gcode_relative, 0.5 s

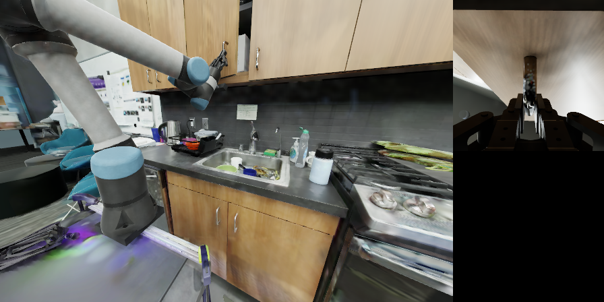R 469 -138 593, 48 -23 85, 42 91 0, 10. Camera -223 -415 302, 91 33 -27, 34 -94 2

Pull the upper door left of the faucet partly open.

G91 G1 X-39.2 Y27.1 Z0.0 A-0.2 B0.1 C-6.7 S9.8
